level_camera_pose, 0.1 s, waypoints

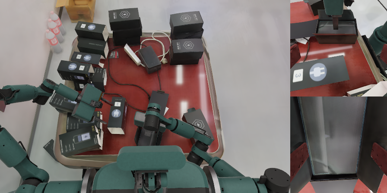R 11 1066 359, -7 100 2, -97 -7 24, 68. L -183 935 394, 74 64 -19, -25 0 -97, 86. Camera 1183, -1 89 46, 100 1 0
R503767340493600502403493524068 L454734349574564481475500403086

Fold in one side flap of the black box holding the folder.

R503765341496600501403496524067
